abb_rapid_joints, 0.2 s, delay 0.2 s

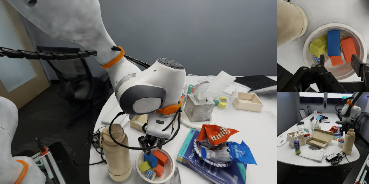R joints -18 -3 -4 -153 4 145 77, 370 -141 128, -5 7 -100, 97 -22 -7, 52. Camera 113 -340 587, 58 62 -53, 72 -70 -3
MoveAbsJ [-17.6,-3.2,-4.4,-153.0,3.5,145.3,77.1], vmax, fine, tool0;
g_MoveTo 51.6;

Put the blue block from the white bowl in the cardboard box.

MoveAbsJ [-17.9,-1.1,-4.9,-152.6,4.2,146.7,74.4], vmax, fine, tool0;
g_MoveTo 51.3;
